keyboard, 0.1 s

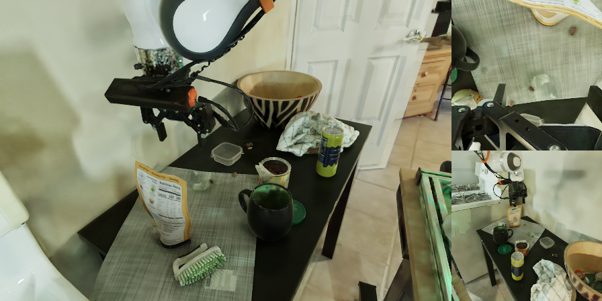R -105 317 520, 3 99 11, -94 0 34, 88. Camera 537, -2 55 84, 100 4 0

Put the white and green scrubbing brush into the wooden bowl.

> a1 s16 e3 x1
